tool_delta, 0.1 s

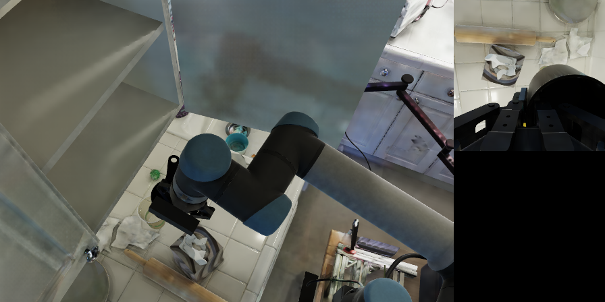R -100 806 349, -24 97 11, -86 -26 43, 5. Camera 1263, 0 85 53, 100 0 0

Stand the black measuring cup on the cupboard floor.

R509547423500501493495
